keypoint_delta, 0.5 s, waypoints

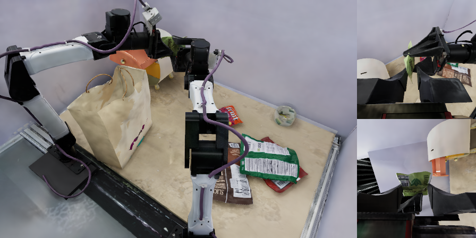R -11 458 784, -24 8 97, -12 99 -11, 69. L -35 457 774, 91 16 37, 37 4 -93, 23. Camera 819, 0 73 68, 100 0 0

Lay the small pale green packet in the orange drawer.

R501498499498504499499496501 L499501501497499509504500490
